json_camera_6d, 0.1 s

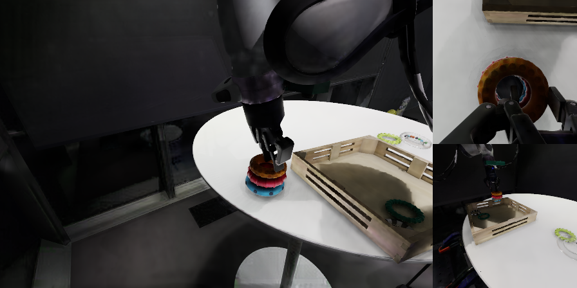R 131 38 476, 30 77 56, 34 46 -82, 38. Camera 360, -4 -88 -48
{"arm": {"position": [0.131, 0.038, 0.476], "rotation": [0.893, -0.433, 0.121, 0.335, 0.462, -0.821], "gripper": 0.038}}

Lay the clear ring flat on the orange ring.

{"arm": {"position": [0.180, 0.007, 0.472], "rotation": [0.929, -0.367, 0.058, 0.241, 0.476, -0.846], "gripper": 0.038}}
